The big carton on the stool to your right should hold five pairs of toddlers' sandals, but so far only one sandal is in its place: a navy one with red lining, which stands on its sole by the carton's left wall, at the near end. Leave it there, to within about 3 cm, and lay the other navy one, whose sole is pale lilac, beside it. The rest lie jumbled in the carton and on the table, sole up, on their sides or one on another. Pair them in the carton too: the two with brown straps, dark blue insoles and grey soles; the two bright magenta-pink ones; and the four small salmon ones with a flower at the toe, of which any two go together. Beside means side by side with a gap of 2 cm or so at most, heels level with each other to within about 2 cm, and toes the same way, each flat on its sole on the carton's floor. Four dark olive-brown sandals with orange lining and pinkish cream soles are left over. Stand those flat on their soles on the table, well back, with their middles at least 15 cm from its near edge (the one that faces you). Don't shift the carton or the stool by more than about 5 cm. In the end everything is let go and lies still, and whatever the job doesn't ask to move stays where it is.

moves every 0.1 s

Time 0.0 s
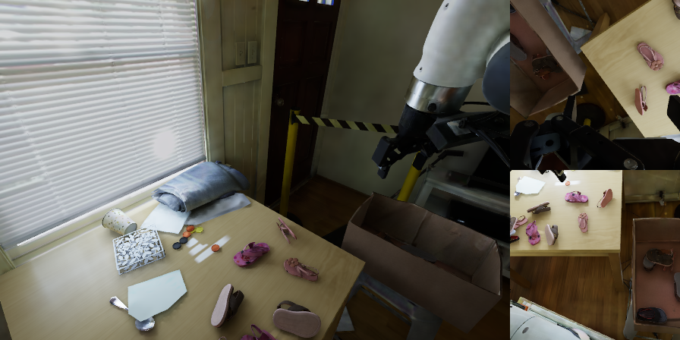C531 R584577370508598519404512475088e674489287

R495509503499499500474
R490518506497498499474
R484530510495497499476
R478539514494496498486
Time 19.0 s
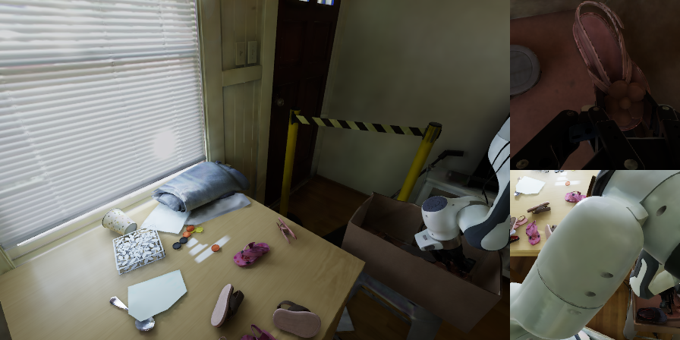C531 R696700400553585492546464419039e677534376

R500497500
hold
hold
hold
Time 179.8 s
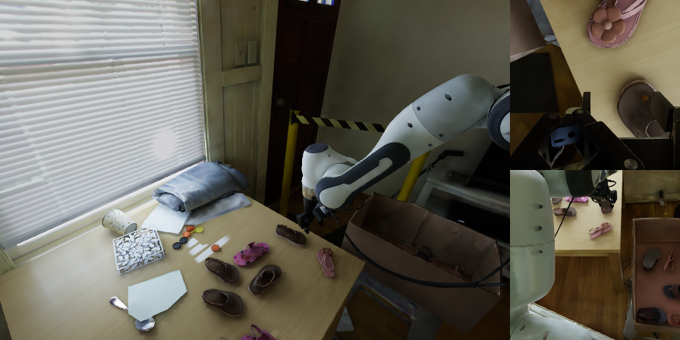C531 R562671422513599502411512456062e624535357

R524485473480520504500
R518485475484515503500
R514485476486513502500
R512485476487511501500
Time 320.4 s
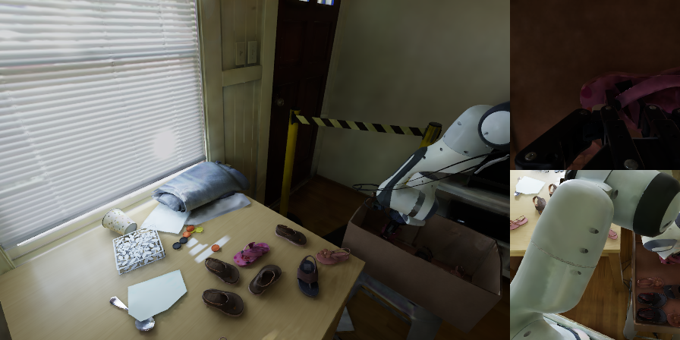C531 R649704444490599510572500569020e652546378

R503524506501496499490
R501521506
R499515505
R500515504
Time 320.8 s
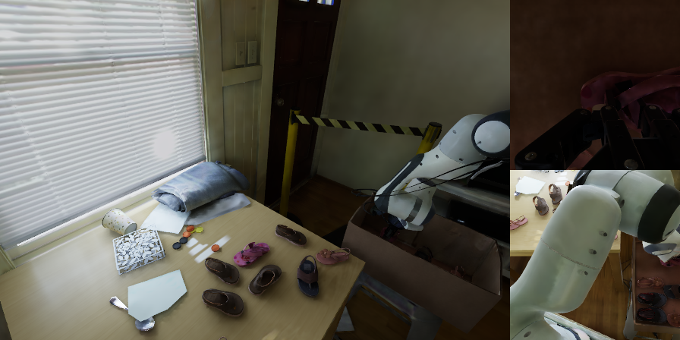C531 R649710445490599511571499571020e653552380

R500513503
R501513503
R501512502
R501509502
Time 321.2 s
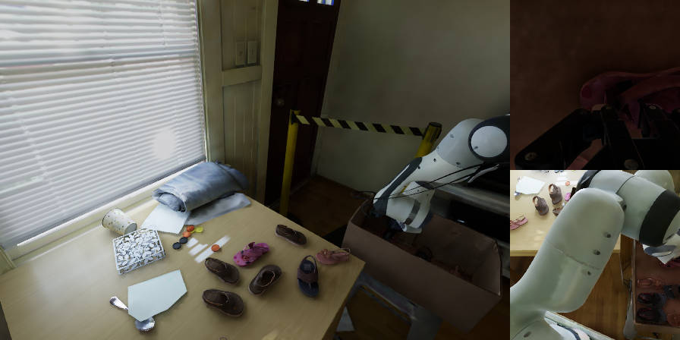C531 R649714446490599511571499571020e653555380

R500508502
R500509501
R500509501
R500507501
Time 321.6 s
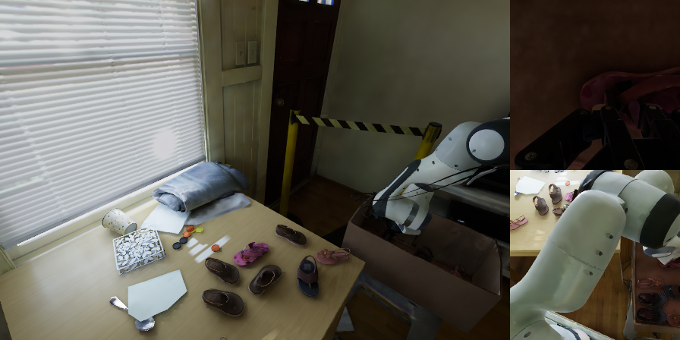C531 R649716446490599511571499571020e653557381

R501505501
R500502501
hold
hold
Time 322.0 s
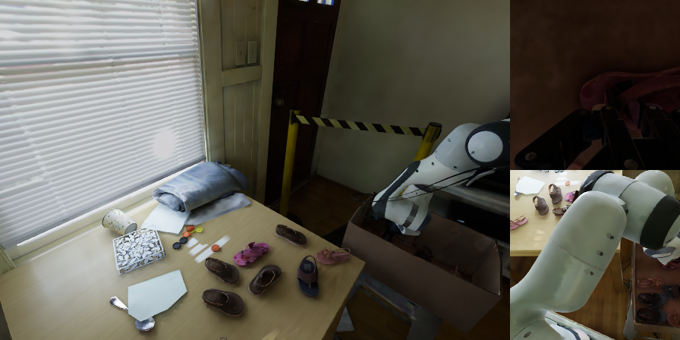C531 R649717446490599511571499571020e653558381

hold
R501500499499499499529
R501500499499500499529
R501501499499500500529
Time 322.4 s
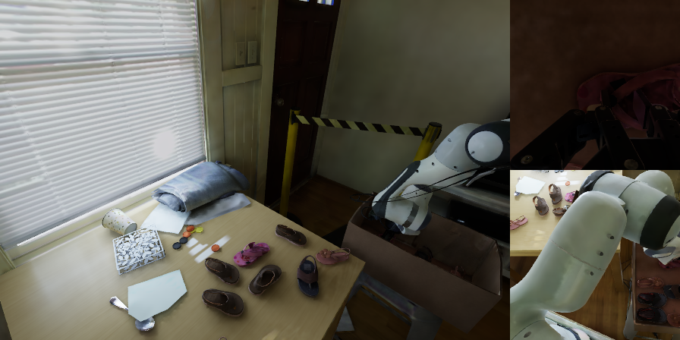C531 R649717446490599511569499572033e653558381

R501501499499501500520
R501501499499501500512
hold
hold
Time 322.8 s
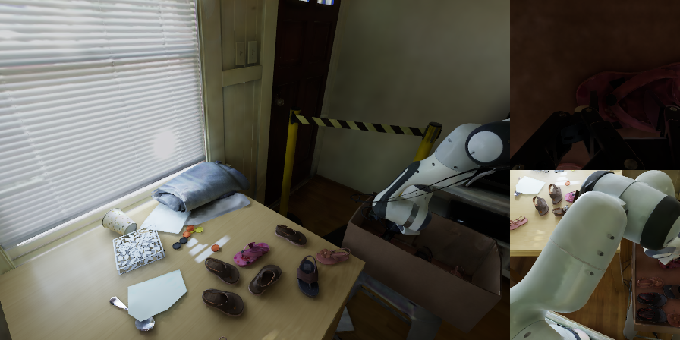C531 R649717446490599511570499572049e653559381

hold
hold
hold
hold
hold
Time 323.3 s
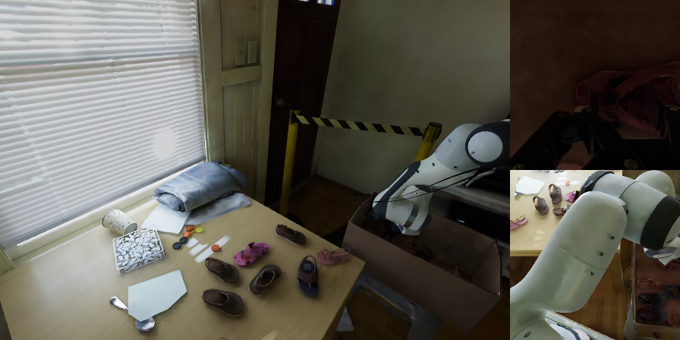C531 R650717446490599510570499571049e653559381

hold
hold
hold
hold
hold
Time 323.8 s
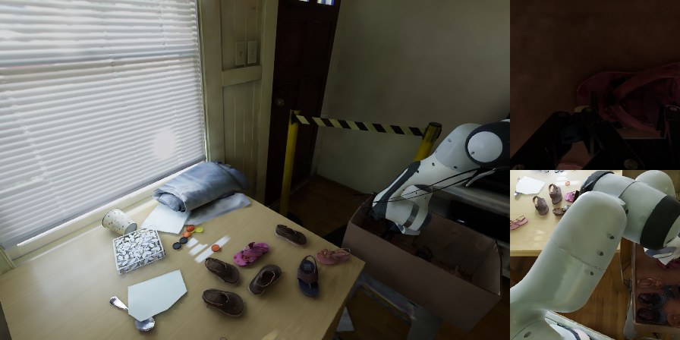C531 R649717446490599510570500572049e653559381

hold
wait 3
R501489499
R502478498
R502461497
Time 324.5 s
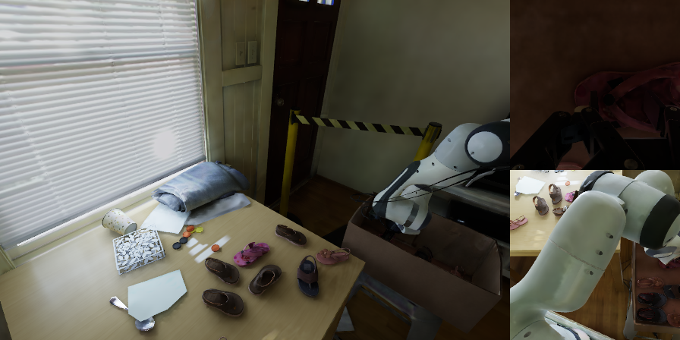C531 R650716447491599511570499572049e653557380

R502445494
R501432491499497500512
R500424487499493500512
R500416485498487500509
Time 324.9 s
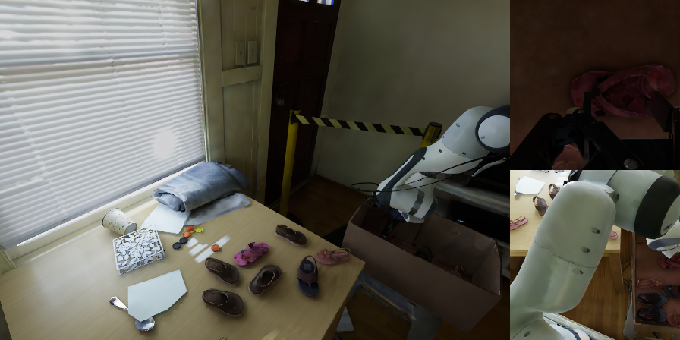C531 R650701450491599512568498574061e652545377

R501411482497482500500
R502432481497485500500
R498431479498483500500
R493430477498481500500
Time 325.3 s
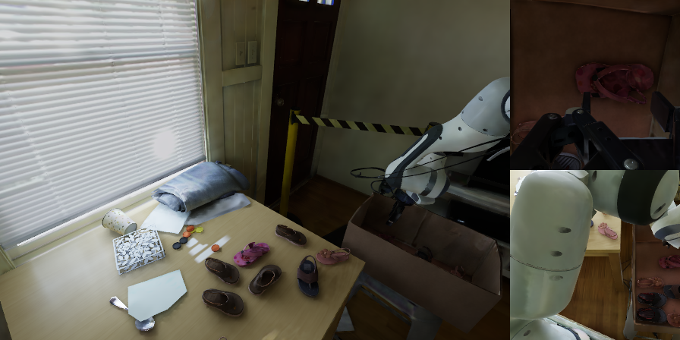C531 R650681449490599508556499583062e652529370

R478431472499477499500
R464431468499475500500
R455445464499475500500
R454459463499477501500
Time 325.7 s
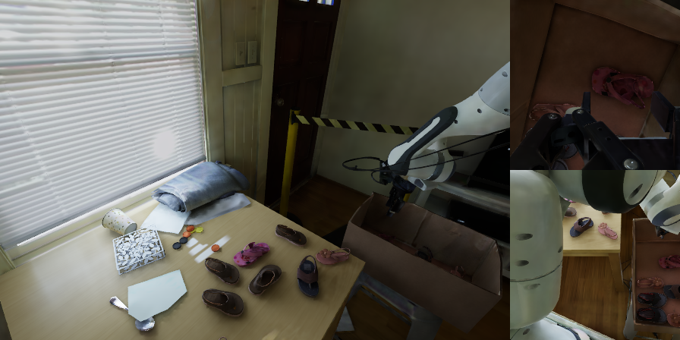C531 R639665444489599505537499593062e651517361

R458471465499479500500
R474481473500484500500
R474486475500485501500
R471488476500485501500
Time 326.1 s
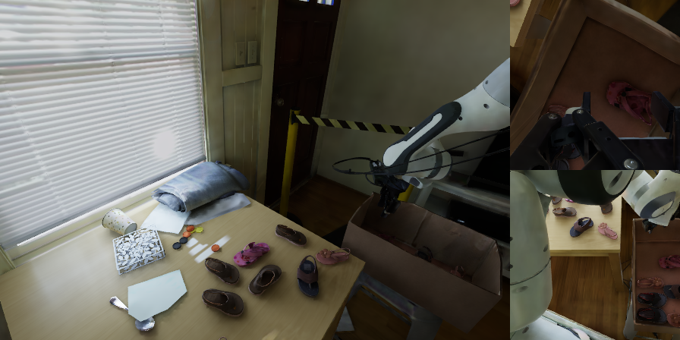C531 R628661437489599502523500597062e648513356

R464488474500484501500
R468488478501487502500
R465489477501487502500
R464490477501486502500
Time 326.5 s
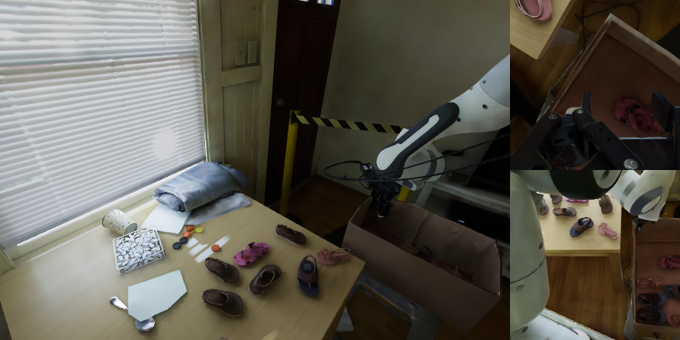C531 R618660431489599500512501599062e645512353

R461491476501484502500
R468491479501487502500
R467492479501486502500
R465492479501484502500
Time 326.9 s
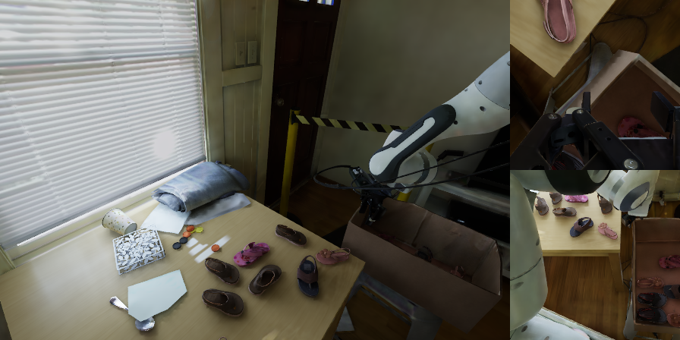C531 R607661426488599499500501600062e642512352

R461493478501482502500
R467492482501485502500
R465494483501487502500
R463496484501488502500
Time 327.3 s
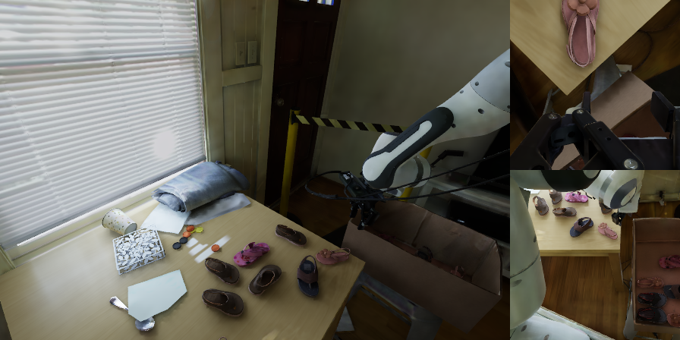C531 R597661420488599497488502599062e640512350

R458498482501488502500
R466499486501490502500
R464504487501489502500
R466508489501489502500
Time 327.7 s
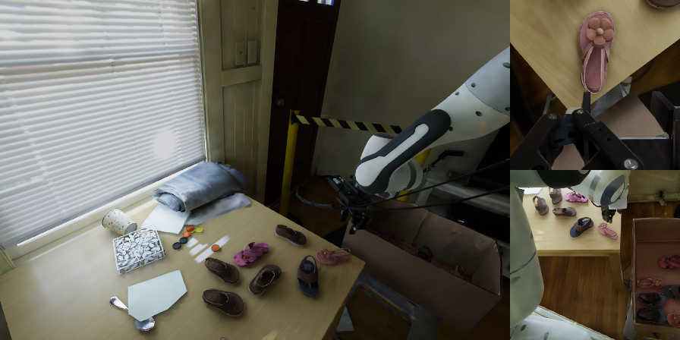C531 R586661414487599496479502598062e637513348

R466510490501489502500
R471509493501491502500
R474509495501492502500
R478507497502492502500
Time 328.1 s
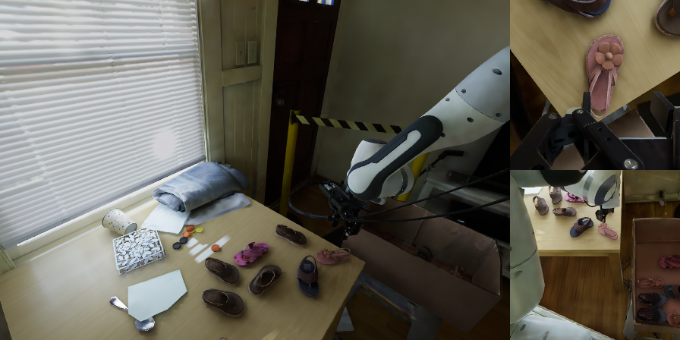C531 R579664410487599494473502596062e633515348

R480506498502492502500
R482505499502493502500
R483504500502494502500
R486503501502495502500
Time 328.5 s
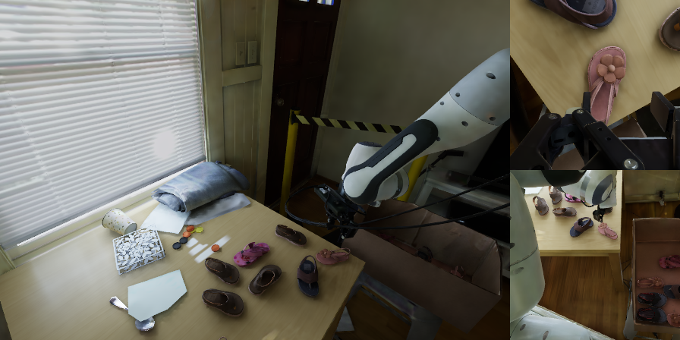C531 R575665409488599494469502595062e632517348

R486503501502495502500
R486503500502494503500
R486503500502494503500
R487503500502495502500
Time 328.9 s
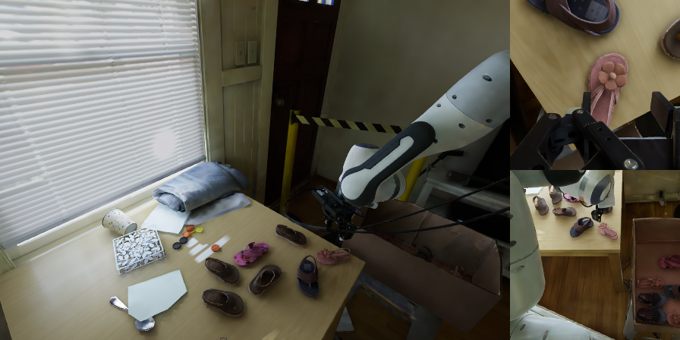C531 R573666407488599493466502594062e631518349

R490502502502496502500
R492501503502497502500
R493500504502497502500
R494499504502497502500
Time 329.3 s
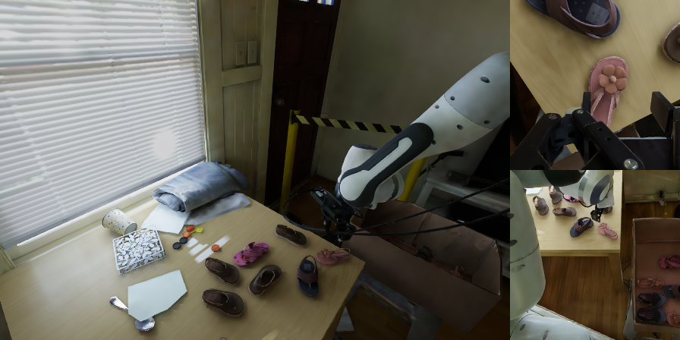C531 R572667407488599493465502594062e630518349

R494499504502497502500
R495499503502498502500
R496500502
R498501502
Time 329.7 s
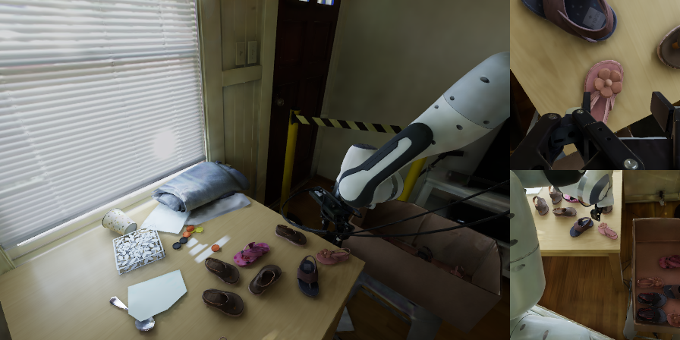C531 R571666408486599495463500593062e630518349

hold
hold
hold
hold
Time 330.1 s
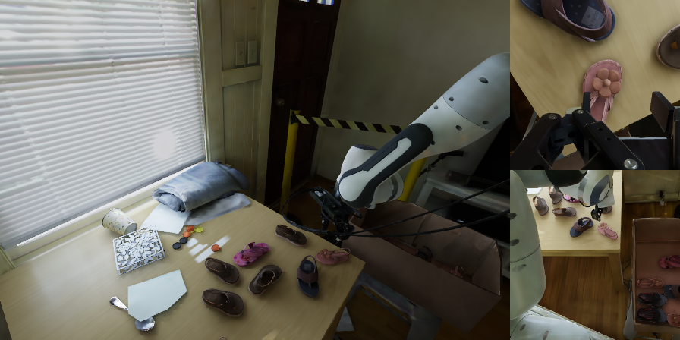C531 R571667408486599495463500593062e630519349

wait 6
R501508498
R502517497500499500500
R502527496
R502535496
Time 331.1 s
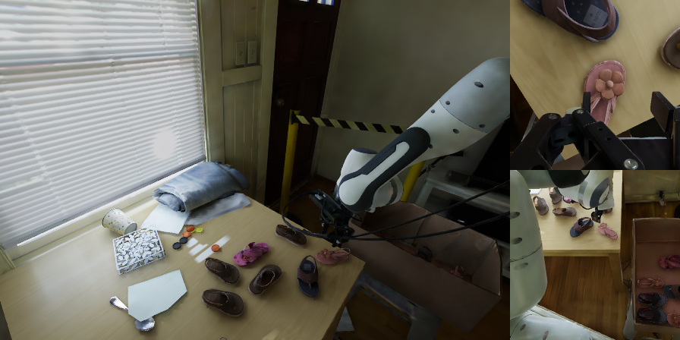C531 R571671407486599495463500593062e629521351

R501535497
R499532499
R497528500
R495524501
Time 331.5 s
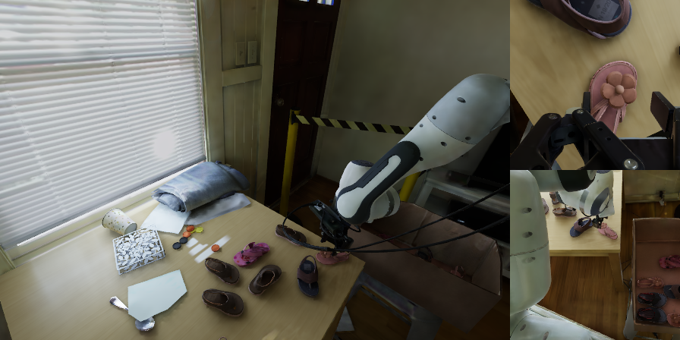C531 R572680406487599495462500593062e627526354

R495518501
R496516501
R496514501
R497513501
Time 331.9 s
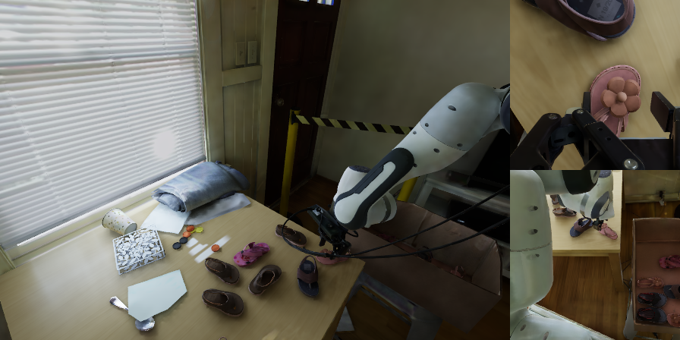C531 R571684406487599495462500593062e626530355

R497512501
R497509501
R497509501
R497510500
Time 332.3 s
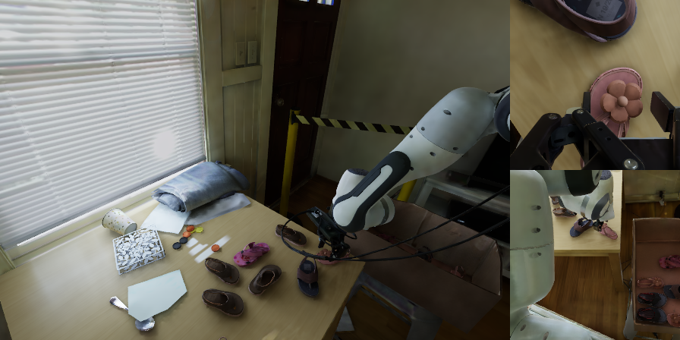C531 R571687406487599495462500593062e625532356

R498510500
R498508500
R499506500
R499503501
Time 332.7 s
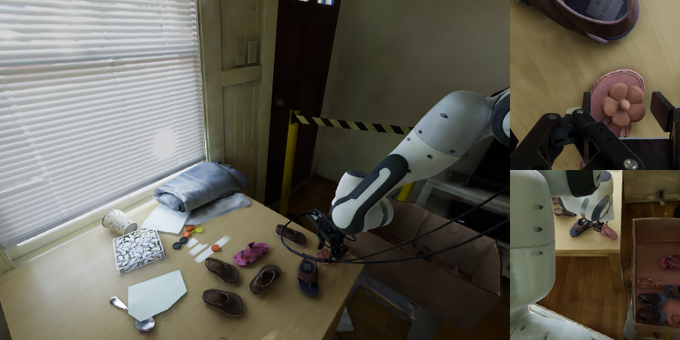C531 R571688406487599495462500593062e624534357

R499502501
R499502500
R499502500
R499502500499500501460
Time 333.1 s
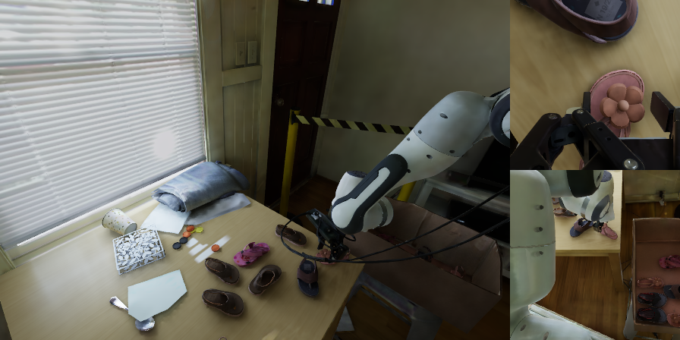C531 R570689406486599495462500593060e624534357

R499501500499500501460
R500501500499500500460
R500500500500500500460
R500500499500499500460
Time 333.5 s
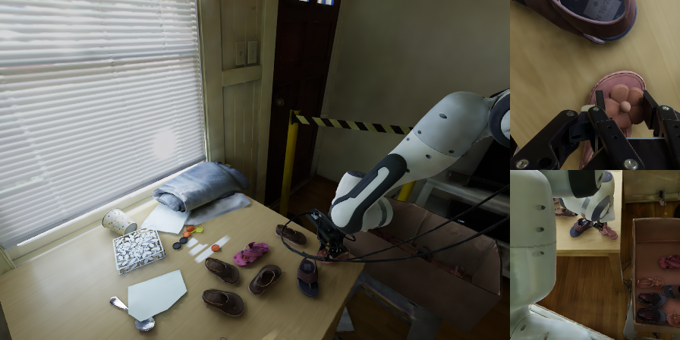C531 R570689406486599494462500593039e625534357

R500500499500499500462
R500500499500499500462
R500500499500500500462
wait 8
R501490499
R501480500
R508464500
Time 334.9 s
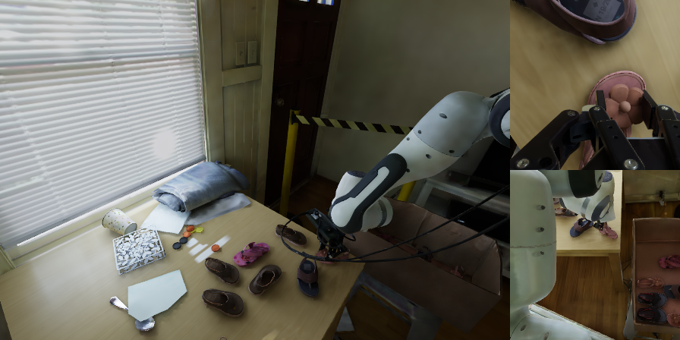C531 R570689407485599494462500593038e625534357

R515449500
R532439498500497498490
R547434495500494496490
R563434492500491495490
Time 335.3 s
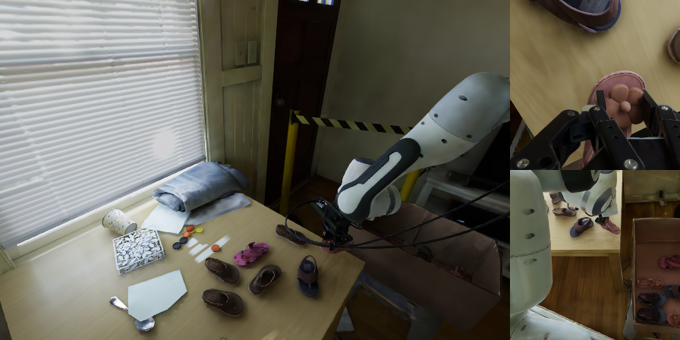C531 R574676410485599497460497592038e630524354

R553449490500493495490
R559451488500492495490
R557460487500492495490
R559464488500492496490
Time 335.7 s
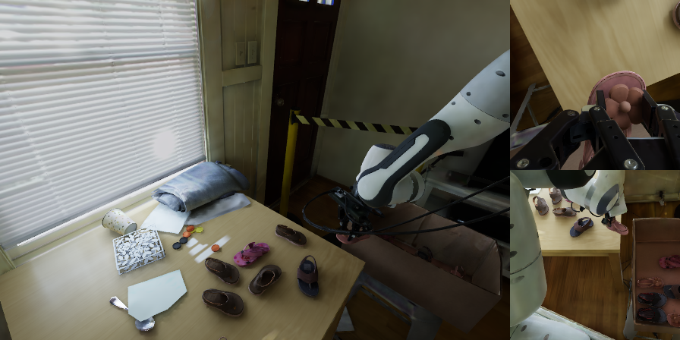C531 R588665410487599498455496589038e638513349

R560466489499493496490
R548472490499494496490
R547475491499494496490
R548477491500493496490
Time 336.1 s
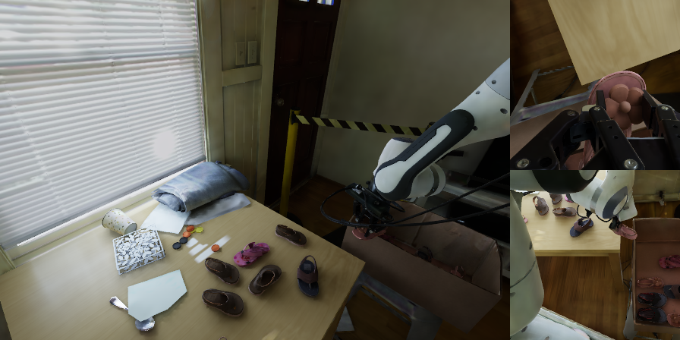C531 R601660410489599498451497587038e644507347

R553478491500492496490
R545480491500494497490
R546481492500493497490
R548481493501493497490
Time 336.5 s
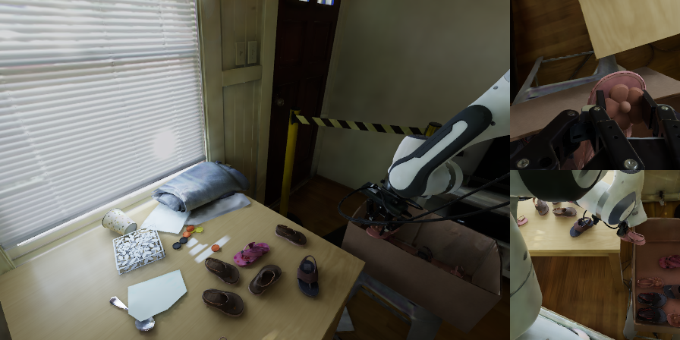C531 R613658409491600498446497584038e649504345

R552482493501492496490
R543484494501493497490
R544485494501493497490
R546485494502493497490
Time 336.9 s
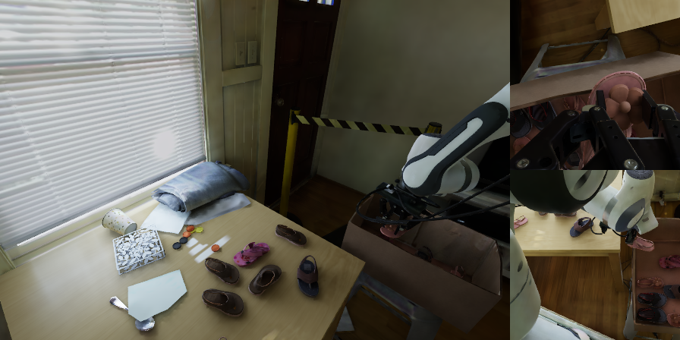C531 R625656409494600498441498581038e653502343

R552486495502492497490
R542487496502494498490
R543487496502494498490
R545488496502494498490
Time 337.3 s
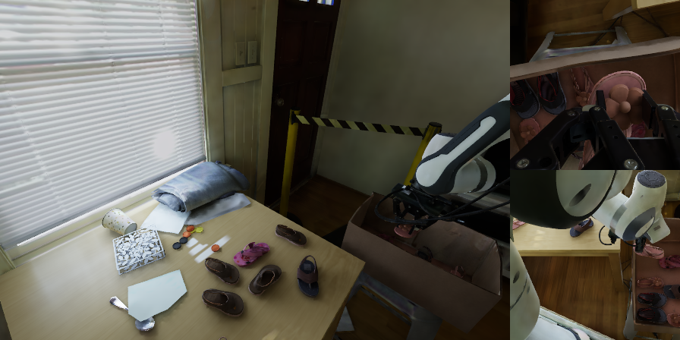C531 R637656409496600498437499578038e658500343

R550488496503493497490
R541488496502494498490
R542489496502494498490
R543489497502493498490
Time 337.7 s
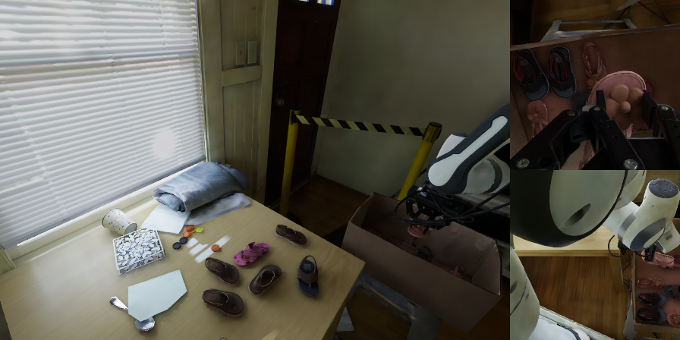C531 R647656409497600499434499575038e661499342

R549490497503492497490
R540490497502494498490
R541492496502494498490
R542494497502493497490
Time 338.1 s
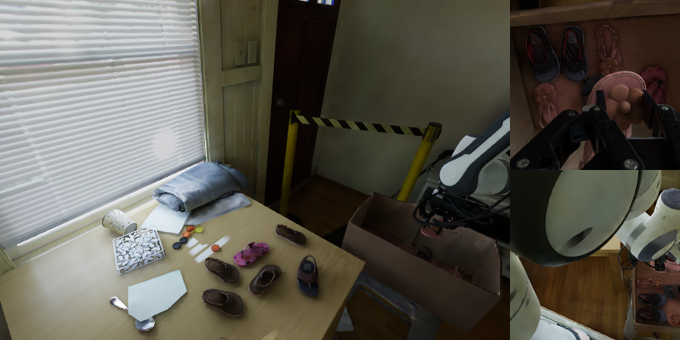C531 R661656409499600500430500571038e665499343

R548496497503491497490
R539495497502493497490
R539501497502492497490
R539507498502491497490
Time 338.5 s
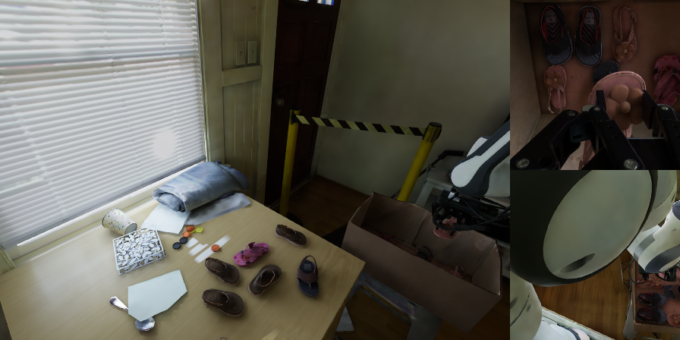C531 R672657409501600501425500566038e668499344

R544513498502490496490
R536512498501492497490
R532521499501493497490
R527527501501492497490
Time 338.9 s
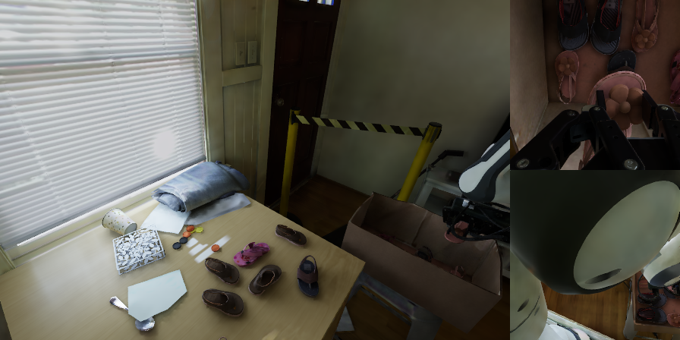C531 R683662408503600502421501561038e671502348

R527535503501492497490
R521529504501493497490
R515534505501493497490
R509538507501493497490
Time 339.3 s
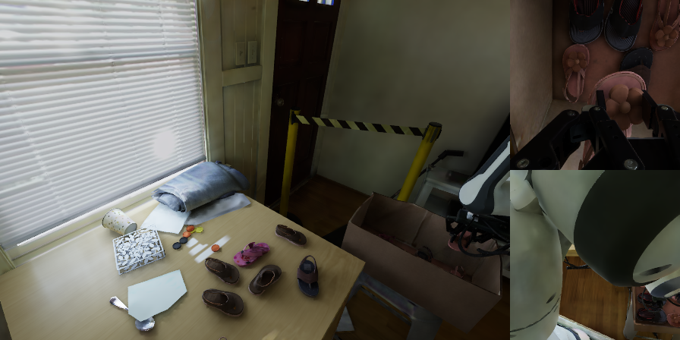C531 R689671407506600503418503557038e673508357

R505544507501492497490
R504537506501494498490
R504539506501494498490
R504538507501494498490
